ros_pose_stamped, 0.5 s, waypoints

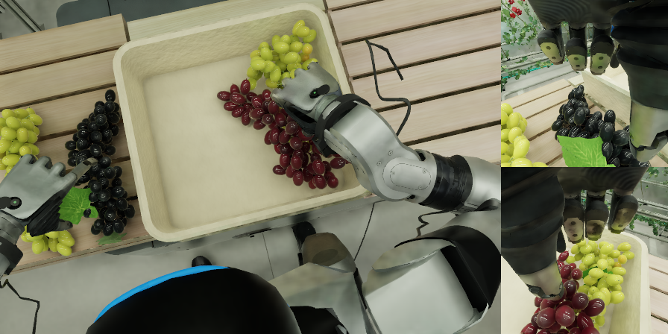R 243 -156 451, -8 -9 -99, -96 -26 10, 45, tips -10 -76 136, -11 -138 139, 3 -89 86, 15 -87 85, 32 -94 83. L 260 181 438, -1 -15 -99, 73 -67 9, 81, tips -8 56 136, -10 157 131, 9 87 86, 22 90 85, 38 96 78. Camera 89 -20 1022, 19 -8 -98, -38 -93 0
right_pose: {position: {x: 0.2431, y: -0.1564, z: 0.4510}, orientation: {x: 0.794, y: -0.605, z: -0.002, w: 0.061}}
right_gripper: {position: 0.0447}
right_thumb: {thumb_x: -0.0101, thumb_y: -0.0760, thumb_z: 0.1362}
right_index: {index_x: -0.0112, index_y: -0.1378, index_z: 0.1393}
right_middle: {middle_x: 0.0029, middle_y: -0.0888, middle_z: 0.0862}
right_ring: {ring_x: 0.0154, ring_y: -0.0873, ring_z: 0.0851}
right_little: {little_x: 0.0324, little_y: -0.0937, little_z: 0.0830}
left_pose: {position: {x: 0.2603, y: 0.1809, z: 0.4378}, orientation: {x: 0.914, y: 0.398, z: -0.036, w: 0.064}}
left_gripper: {position: 0.0805}
left_thumb: {thumb_x: -0.0075, thumb_y: 0.0561, thumb_z: 0.1361}
left_index: {index_x: -0.0098, index_y: 0.1574, index_z: 0.1309}
left_middle: {middle_x: 0.0086, middle_y: 0.0875, middle_z: 0.0861}
left_ring: {ring_x: 0.0222, ring_y: 0.0904, ring_z: 0.0848}
left_little: {little_x: 0.0375, little_y: 0.0959, little_z: 0.0781}

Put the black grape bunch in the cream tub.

right_gripper: {position: 0.0482}
right_thumb: {thumb_x: -0.0100, thumb_y: -0.0765, thumb_z: 0.1361}
right_index: {index_x: -0.0112, index_y: -0.1374, index_z: 0.1393}
left_pose: {position: {x: 0.2854, y: 0.1623, z: 0.3802}, orientation: {x: 0.913, y: 0.401, z: -0.039, w: 0.060}}
left_gripper: {position: 0.0794}
left_thumb: {thumb_x: -0.0077, thumb_y: 0.0557, thumb_z: 0.1360}
left_index: {index_x: -0.0099, index_y: 0.1578, index_z: 0.1308}
